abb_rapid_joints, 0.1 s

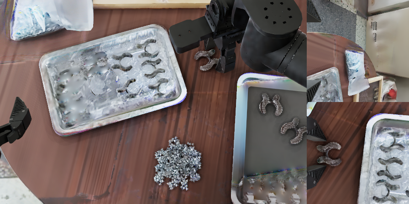R joints -49 -45 59 -90 24 32 86, 502 -259 11, 0 0 -100, 99 12 0, 51. L joints 3 8 6 -145 1 82 -16, 481 219 129, 79 -16 -59, -17 -98 3, 108. Camera 136 -10 945, 30 -8 -95, -26 -96 0
T_ROB_R: MoveAbsJ [-49.0,-45.4,59.3,-90.0,24.3,32.3,86.2], vmax, fine, tool0;
T_ROB_R: g_MoveTo 51.5;
T_ROB_L: MoveAbsJ [2.6,7.9,5.6,-144.7,1.1,81.9,-16.2], vmax, fine, tool0;
T_ROB_L: g_MoveTo 107.8;

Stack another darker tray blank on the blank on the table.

T_ROB_R: MoveAbsJ [-49.3,-45.7,59.0,-90.7,24.4,32.7,87.1], vmax, fine, tool0;
T_ROB_R: g_MoveTo 52.4;
